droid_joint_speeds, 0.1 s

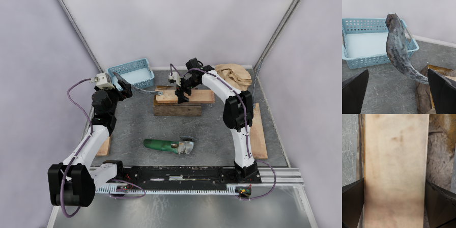R joints 25 130 116 -52 -38 -54, 427 -5 117, 2 71 -71, 100 -3 0, 80. L joints -1 64 37 23 -1 -14, 389 290 253, 100 -1 -8, 1 -97 26, 86. Camera -113 13 855, 49 3 -87, 1 -100 -3

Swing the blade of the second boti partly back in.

[0.00, 0.00, -0.01, 0.00, 0.00, 0.00, 0.54, 0.00, 0.00, 0.01, -0.02, 0.01, -0.01, 0.01]
